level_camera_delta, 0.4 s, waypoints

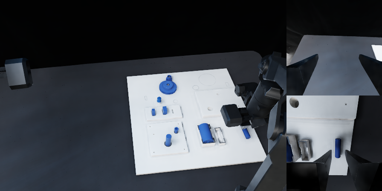R 310 656 434, 0 100 4, 99 0 13, 29. L -341 426 424, -12 65 75, 99 0 16, 86. Camera 701, -1 76 65, 100 1 0

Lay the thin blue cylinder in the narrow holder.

R500516501500499500499 L500500500500500500500
